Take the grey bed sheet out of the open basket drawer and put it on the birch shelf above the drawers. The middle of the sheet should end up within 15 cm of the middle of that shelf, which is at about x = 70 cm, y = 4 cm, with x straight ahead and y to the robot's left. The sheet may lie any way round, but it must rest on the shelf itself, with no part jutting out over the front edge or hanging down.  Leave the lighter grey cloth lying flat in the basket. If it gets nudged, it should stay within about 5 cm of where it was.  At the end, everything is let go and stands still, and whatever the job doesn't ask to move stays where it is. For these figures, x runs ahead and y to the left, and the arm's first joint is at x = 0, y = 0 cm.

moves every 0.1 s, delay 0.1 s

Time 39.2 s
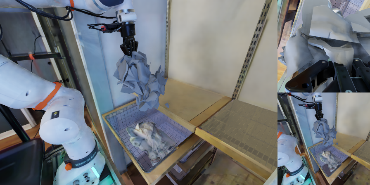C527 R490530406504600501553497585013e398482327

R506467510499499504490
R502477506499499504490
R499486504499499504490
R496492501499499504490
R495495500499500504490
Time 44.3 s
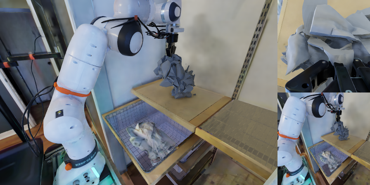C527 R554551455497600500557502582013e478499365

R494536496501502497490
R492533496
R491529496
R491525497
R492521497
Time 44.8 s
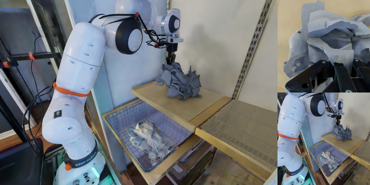C527 R554564454498600500557501582013e478498363

R493514497
R493511497
R493509497
R493509498
R493510498
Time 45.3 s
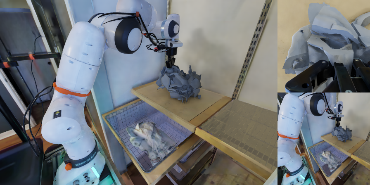C527 R554568454498600500557501582013e478497362

R494511498
R494512498
R494509498
R494507497
R494505497
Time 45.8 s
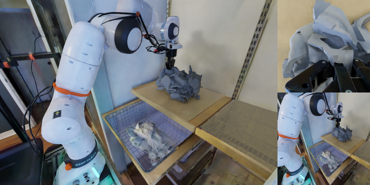C527 R554570454499600500557501582013e478497362

R494505497
R494505498
R494505498
R493505498
R492506498
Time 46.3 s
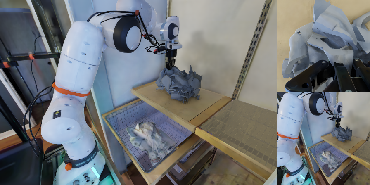C527 R554570454500600501558499581013e477496361

R492506498
R494506498
R496505499
R498504500
R500504501
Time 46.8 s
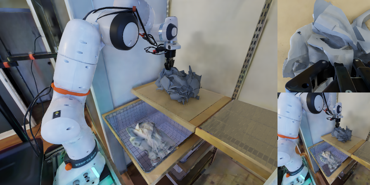C527 R552571453500600501558499581013e475494360

R500503502
R500503502
R501503502
R501503502
R501503502
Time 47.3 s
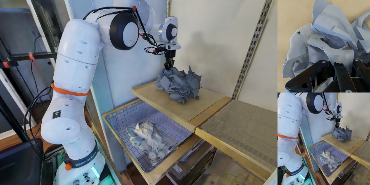C527 R552571453500600501558499581013e475494360

R501502502
R501502502
R501502502
R501502502
R501501502
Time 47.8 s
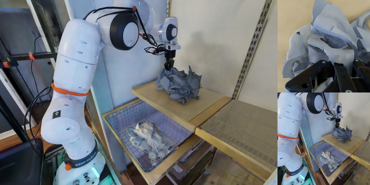C527 R552571453500600501558499581013e475494360

R501500502
R501499502
R501499502500499500540
R501499502500499500540
R500498502500499500540
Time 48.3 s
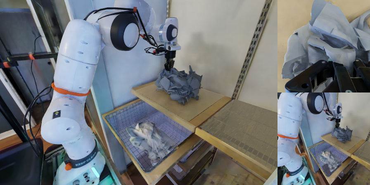C527 R552573453499600501558500581023e476495360

R501495501500499500540
R502491500500499499540
R502491499500500499540
R500493498500499499537
R499497497499499500528
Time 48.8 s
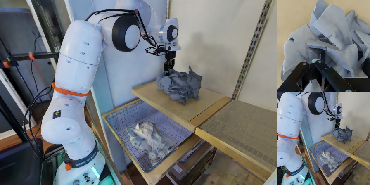C527 R553572455499600502558499581069e477496361

R498498496499499500519
R498499496499500500509
R498499496
R498499496
R498499496
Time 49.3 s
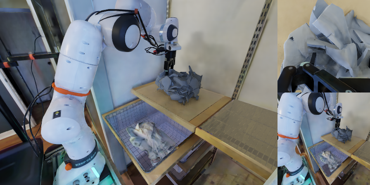C527 R553572454499600502558499581088e477496361

R498499497
R499500497
R499501498
R499502498
R498488497
R498473497
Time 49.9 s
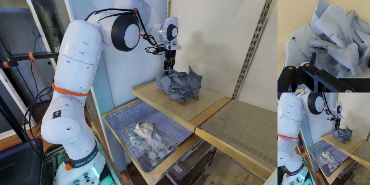C527 R552571454499600501558500581088e475495360

R495453495
R493437495
R489431495
R485431495
R485443495
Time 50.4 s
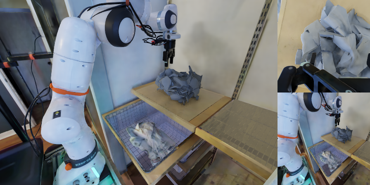C527 R548548449501600499559500581088e471491359

R485454495
R491473499
R496488502
R500498505501499503500
R501502506501499503500
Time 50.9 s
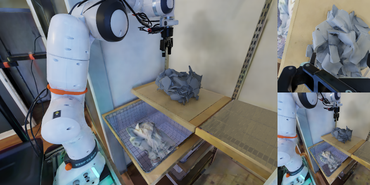C527 R545539447501600499559500581088e468488357

R502501507502499502500
R503501508502499502500
R503501508
R503501507
R502501505
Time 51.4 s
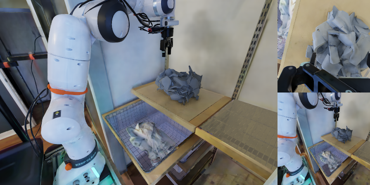C527 R545539448500600500558500581088e469489358

R501500503
hold
R499499499
R499499498
R499499498
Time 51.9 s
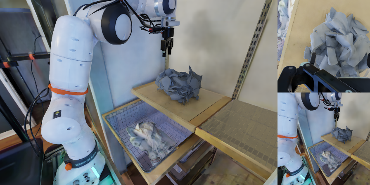C527 R545539449499600501558500582088e470490359

R499500498
R499500498
R499500498
R499500498
R499500498
R499500498
R499500498
R499500498
R499500498
R499500498
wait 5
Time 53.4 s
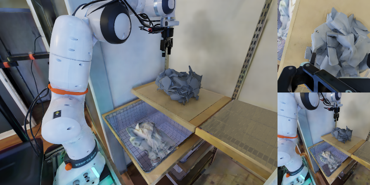C527 R545539449499600500558500582088e469490358

done
